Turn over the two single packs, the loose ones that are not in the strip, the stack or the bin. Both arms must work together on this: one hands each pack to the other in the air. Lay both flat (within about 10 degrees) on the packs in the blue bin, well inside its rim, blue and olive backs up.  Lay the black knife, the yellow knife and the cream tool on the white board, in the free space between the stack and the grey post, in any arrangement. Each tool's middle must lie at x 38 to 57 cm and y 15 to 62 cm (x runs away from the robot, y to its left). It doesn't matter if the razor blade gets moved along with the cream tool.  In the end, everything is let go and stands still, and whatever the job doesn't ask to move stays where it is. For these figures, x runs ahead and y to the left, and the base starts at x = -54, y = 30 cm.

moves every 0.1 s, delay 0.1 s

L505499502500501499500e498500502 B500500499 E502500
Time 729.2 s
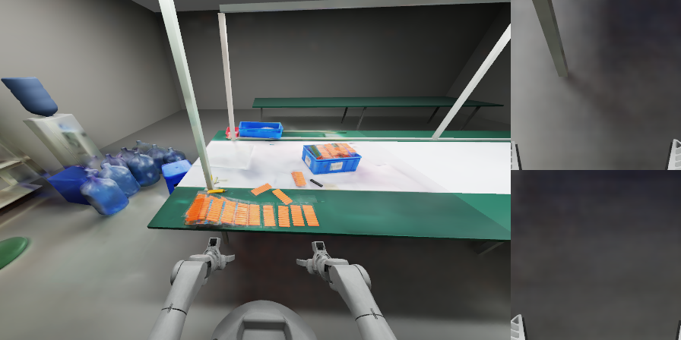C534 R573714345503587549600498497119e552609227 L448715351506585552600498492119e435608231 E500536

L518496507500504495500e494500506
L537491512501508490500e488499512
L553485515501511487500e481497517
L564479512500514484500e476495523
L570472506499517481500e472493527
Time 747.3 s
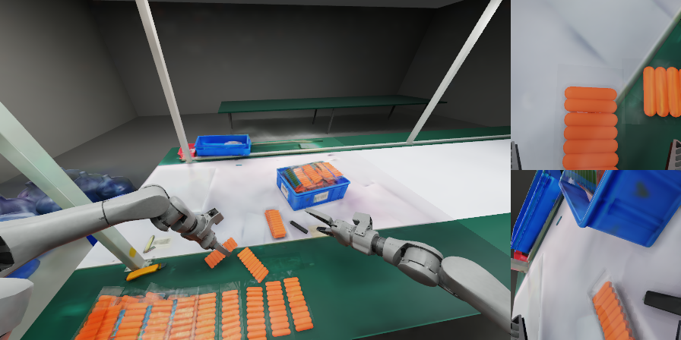C534 R564649364449545573553584485119e607589219 L454671348527594522567498426119e381548279 E500536

L500506500500500500478
L501511502500500500478
L501515503500501500493
L502516503
L502512502
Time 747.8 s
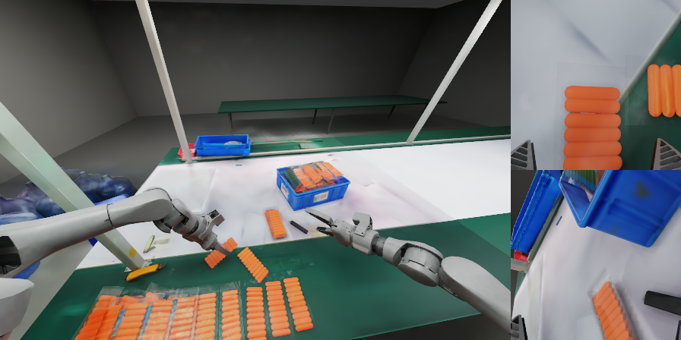C534 R564649364449545573553584485119e607589219 L454675349527594522567498426096e382551280 E500536

L502512501499500499478
L501515502500500500478
L501516503500500500491
L502515502
L502512502
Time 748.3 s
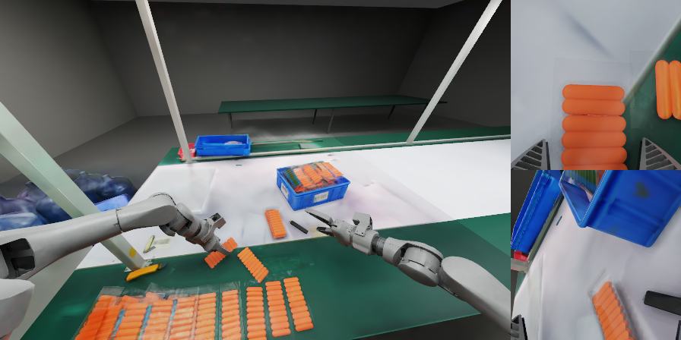C534 R564649364449545573553584485119e607589219 L455681350528594522567498425073e384554281 E500536

L502510501
L502509501
L501507500
L501506500
L500505500
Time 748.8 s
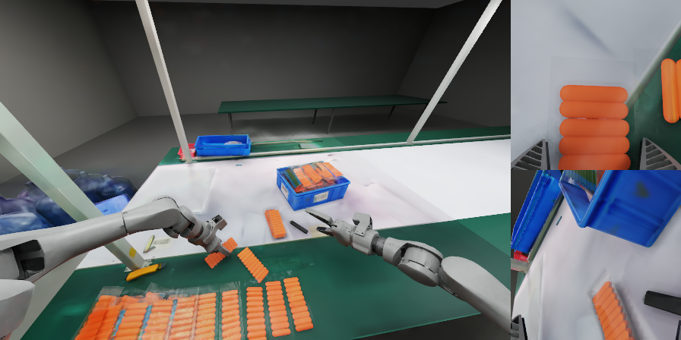C534 R564649364449545573553584485119e607589219 L456685351528594522567498426073e385557282 E500536

L500504499
L500503499
L500503499
L500503499500501500481
L500502499500501500481
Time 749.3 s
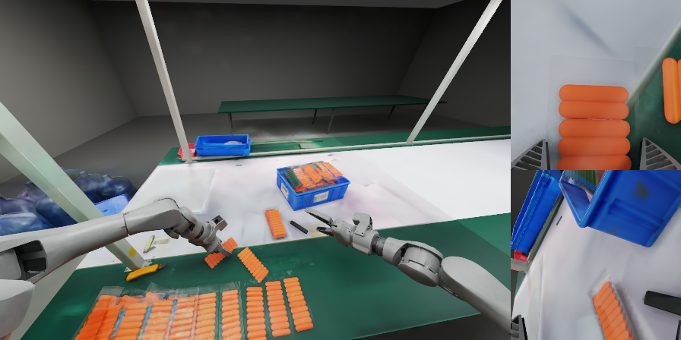C534 R564649364449545573553584485119e607589219 L456686351528594522567498425068e385557282 E500536

L501501499500500500492
L501501498499500500495
L501501498499500500495
L501501498499500500495
L501495498499500499505
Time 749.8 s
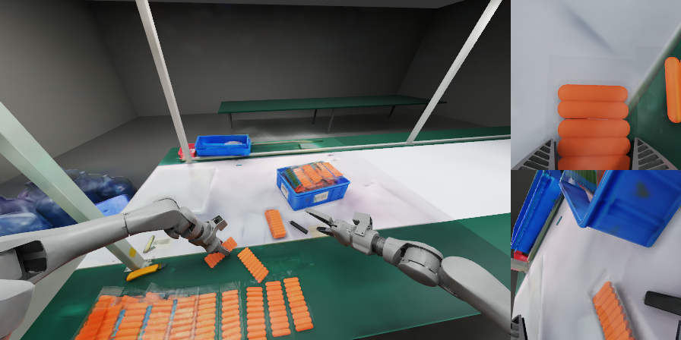C534 R564649364449545573553584485119e607589219 L455686352527594522566498425060e385557282 E500536

L501489498
L499485501
L498484503
L498483503
L498489503
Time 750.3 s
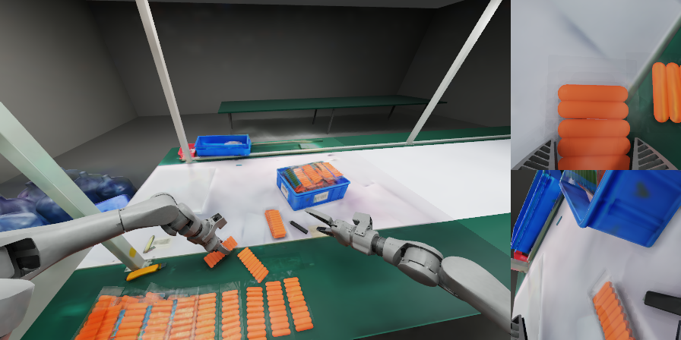C534 R564649364449545573553584485119e607589219 L456681350529594521566496425060e384555282 E500536

L498495503
L498498503
L499498503
L499499503
L499499503
L499499503
L499499502
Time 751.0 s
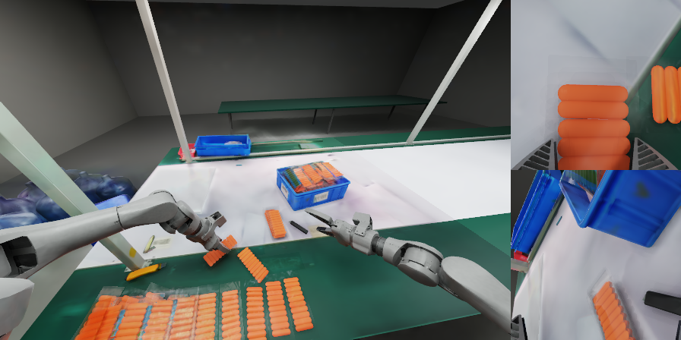C534 R564649364449545573553584485119e607589219 L456679351528594521566497425060e384554282 E500536

hold
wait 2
L501500500e500500501
L505498498499499498500e500500500
L512496495497497495500e500500500
L519493493495495492500e500499500
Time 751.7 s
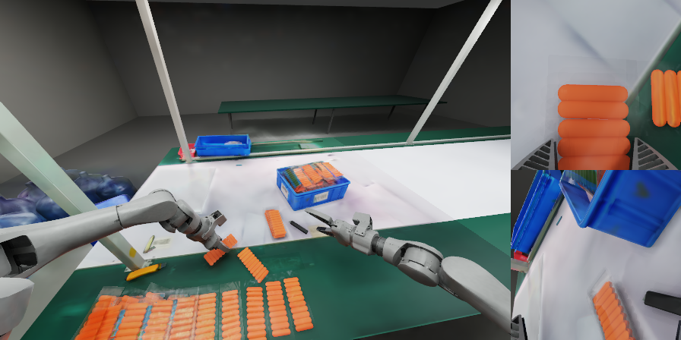C534 R564649364449545573553584485119e607589219 L457678351530593521567495426060e384553282 E500536

L523490493494494490500e500499500
L527485496494493488500e499499500
L532480497493491486500e499498500
L535475497491490484500e499498500
L536468502491489483500e499498500
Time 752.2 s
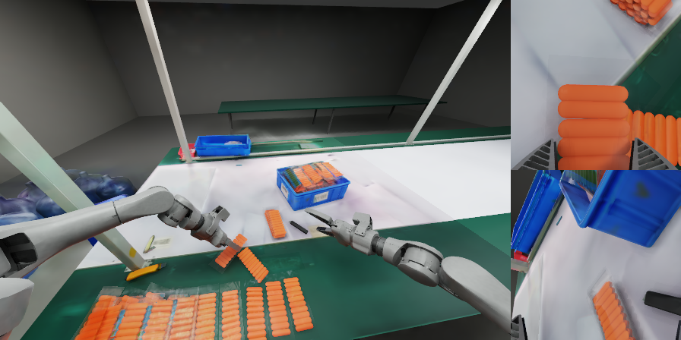C534 R564649364449545573553584485119e607589219 L473669346549586513572469439060e383552281 E500536

L539461507491488481500e499498499
L538455511491487481500e499498499
L536450514491487480500e499497499
L534445517491487479500e498497499
L529441522491486479500e498497498
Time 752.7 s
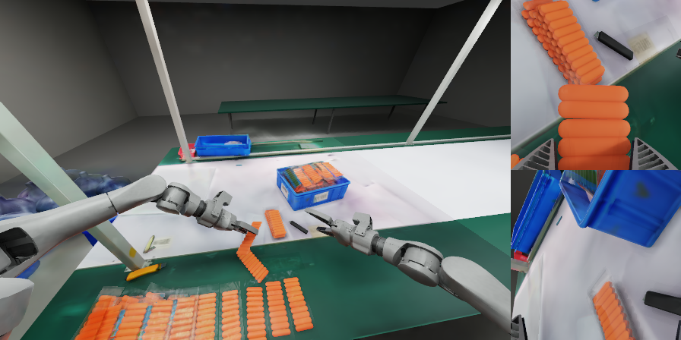C534 R564649364449545573553584485119e607589219 L493647349571569513567438460060e383551281 E500536

L524438526491486479500e499498499
L518439527491487480500e499498499
L512439529491488481500e499498499
L507440530491488481500e499498500
L504441530492489482500e499498499
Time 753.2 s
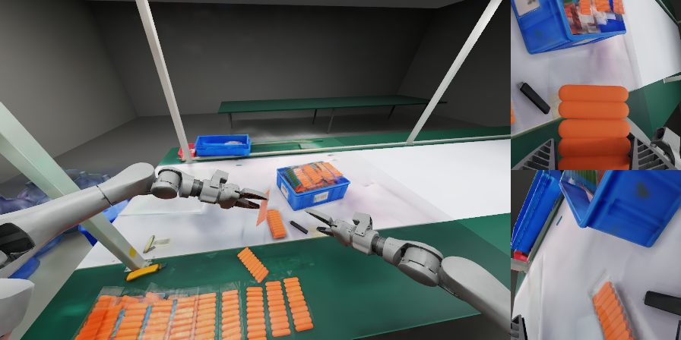C534 R564649364449545573553584485119e607589219 L505614360588542521545412486060e382549280 E500536

L499446529493490484500e499498499
L496453527494491486500e499499499
L495460523495493488500e499499500
L494469518496494490500e500499500
L495477515497496492500e500500500
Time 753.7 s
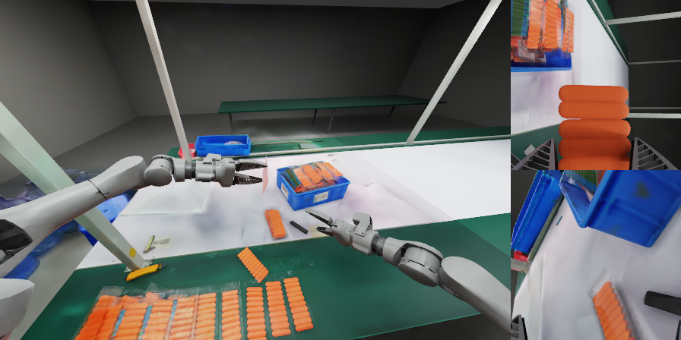C534 R564649364449545573553584485119e607589219 L506587372593521531522402501060e382548280 E500536

L496488509498497495500e500500501
L499495504e500500500
L500499502
hold
hold
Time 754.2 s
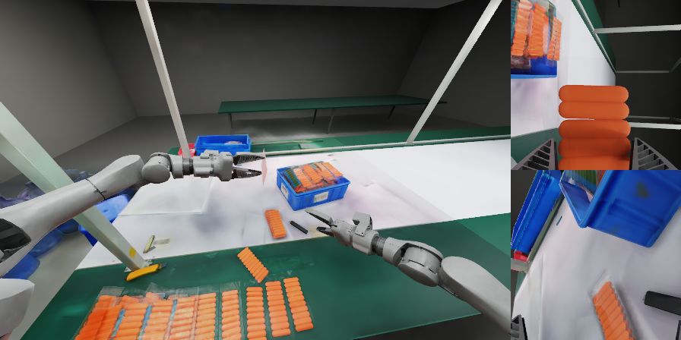C534 R564649364449545573553584485119e607589219 L505582375593517533516401504060e381548279 E500536

hold
R491492503501500503500e499501500
R468468509504499509500e499502503
R440435515507499518500e500502507
R424409516509498525500e501502510
R420396510508497529500e502502513
R425395501504497530500e502502514
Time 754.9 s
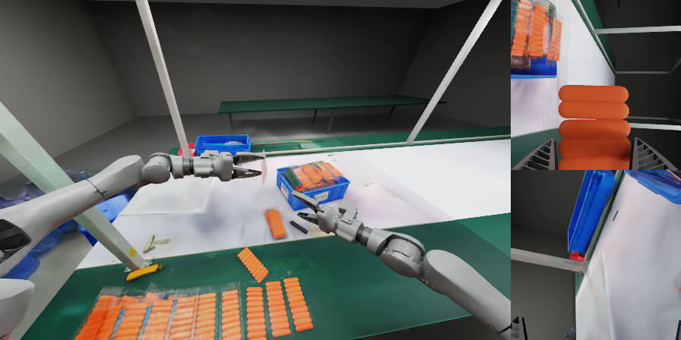C534 R538622369438522575527596494119e607590222 L506582375593516533516401504060e382548279 E500536

R435405493500497529500e502501513
R449422489498497525500e502501512
R464443489497498519500e502500510
R479466493497499512500e502500507
R492486498499499505500e501500504
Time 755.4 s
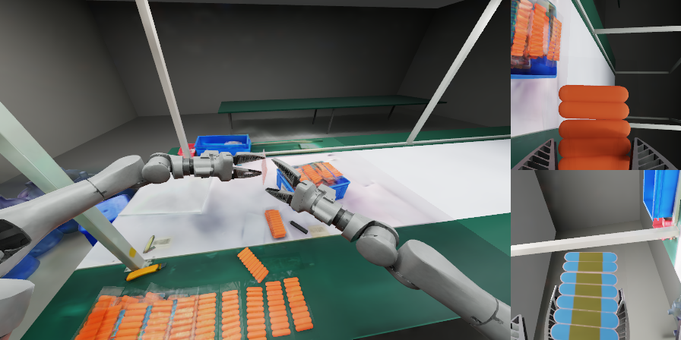C534 R509585365431494572484599493119e608590227 L506582375593516533516401504060e382548279 E500536

R498497501
R499500500
hold
hold
R498499500500500500469
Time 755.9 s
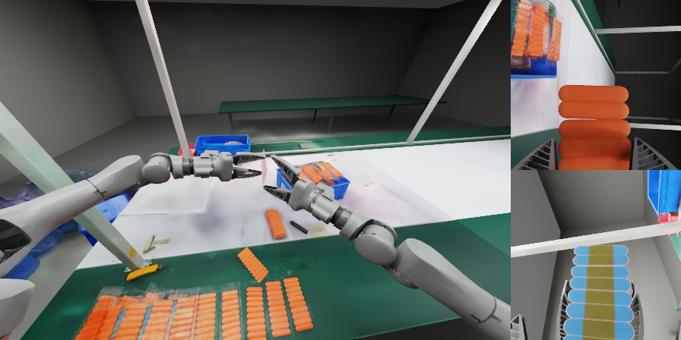C534 R508583365431493572482598493119e608590228 L506582375593516533516401504060e382548279 E500536

R496499500500500500469
R497500501499500500487
R498500501
R499500501
R498500502
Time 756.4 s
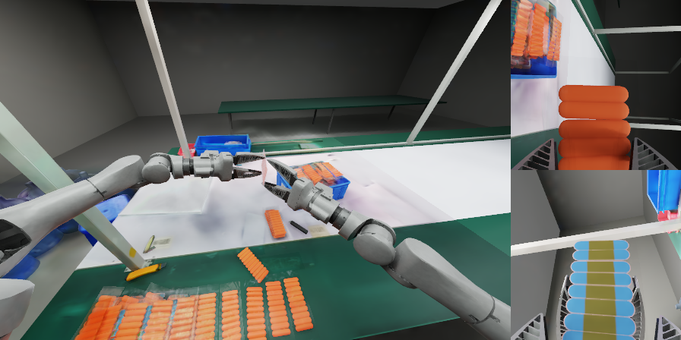C534 R507583365430493572482598492087e608591228 L506582375593516533516401504060e382548279 E500536

R498500502
R498499502
R498500501
R498500501
R498501501
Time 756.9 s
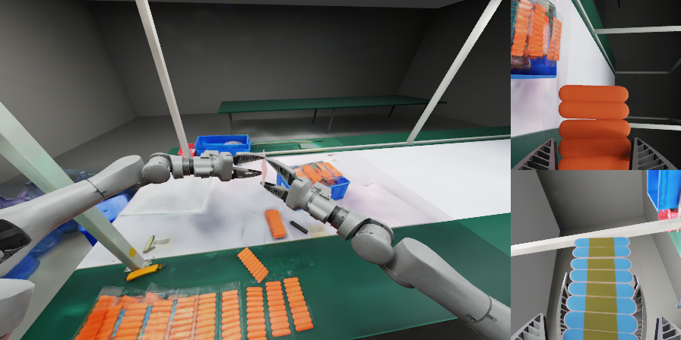C534 R505582365430493572481598492087e607592228 L506582375593516533516401504060e382548279 E500536

R498501502
R498500502
R498500502
R499500501
R500500502501501500468
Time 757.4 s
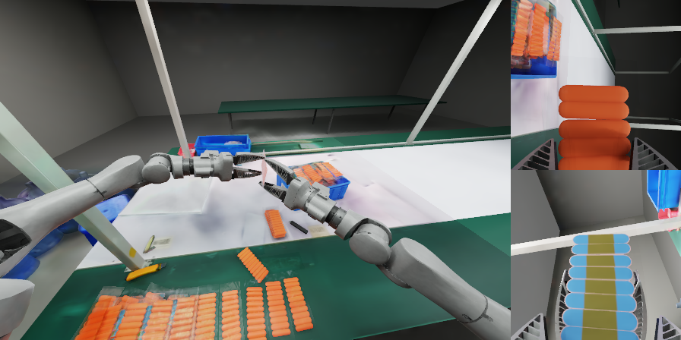C534 R504582365430493571481598492087e607592229 L506582375593516533516401504060e382548279 E500536

R500501502501501500469
R501501502500501500486
R501501502500500499488
R501501502500500499488
R501501501500500500488
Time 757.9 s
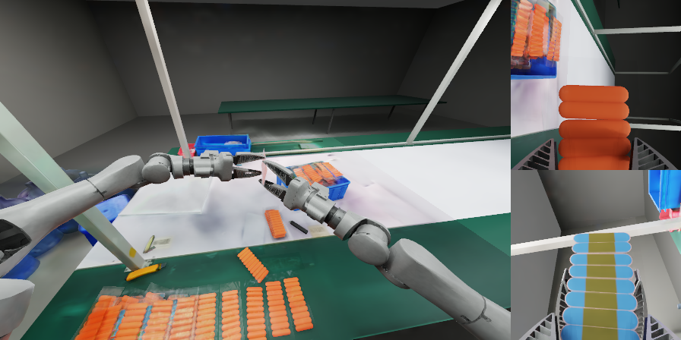C534 R504582365431492572481598493069e606592229 L506582375593516534516401504060e382548279 E500536

hold
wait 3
L500501500500500500523
L500501500500500500523
L500501500500500500514
hold
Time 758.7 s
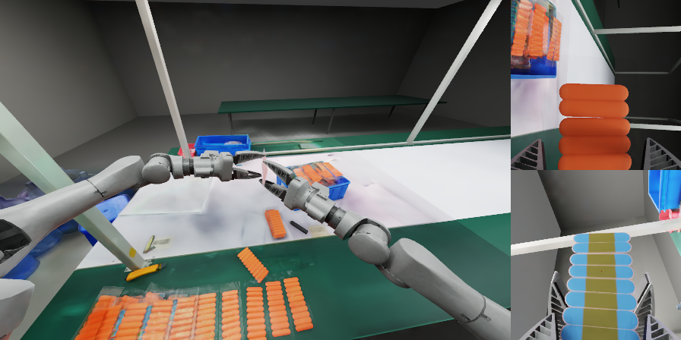C534 R504582365431492572482598493069e606592229 L506582375593516534516401504081e382548279 E500536

hold
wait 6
R501501503500500499490e499501502
R503504509502501496490e498503505
R507508519505502492490e495506511
R510511528508502489490e493508518
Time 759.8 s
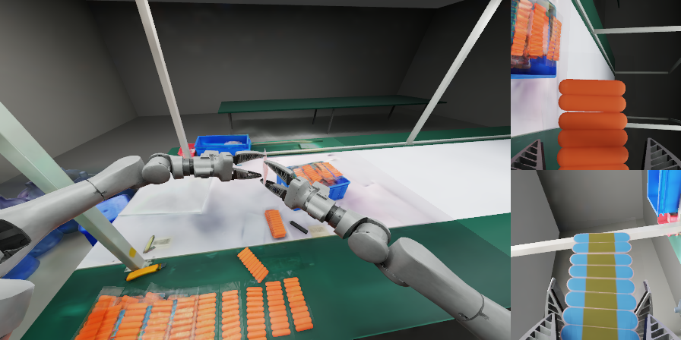C534 R506583367432494573485599494069e606593230 L506582375593516533516401504081e382548279 E500536

R513516537510502486490e491510524
R517521546510503482490e488511530
R521525554510504479490e486511536
R525529560510504477490e485509541
R531533566508505475490e483507546
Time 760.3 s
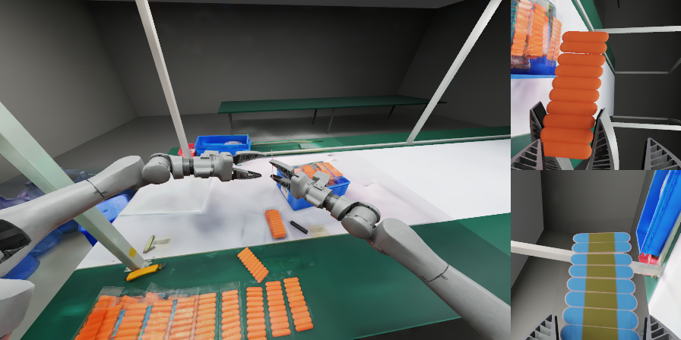C534 R517594389435503576516598510069e601598243 L506582375593516533516401504081e382548279 E500536

R537537571506506474490e481504549
R541539573504507473490e480500553
R546540573501507472490e479495555
R551539570498507471490e478490557
R555538565496508472490e477485557
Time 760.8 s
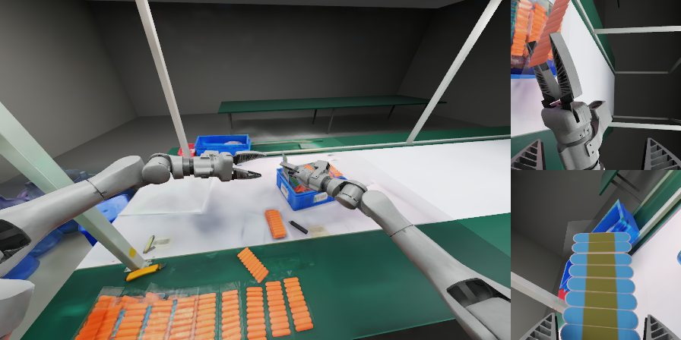C534 R542615422452528584561578509069e592598267 L506582375593516533516401504081e381548279 E500536

R557534558494508473490e477481555
R558530550493507473490e478476553
R557524541491507474490e478472551
R556518532490507476490e479470546
R553510524490506478490e480468542
